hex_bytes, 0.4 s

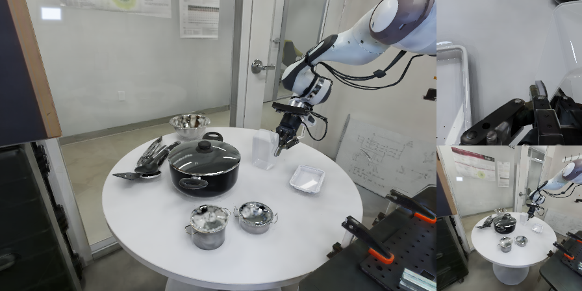R 235 453 850, -46 72 -52, -75 0 66, 3. Camera 518, 1 45 89, 100 -3 0

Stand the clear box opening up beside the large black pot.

8A182B71180A7666B2FFF
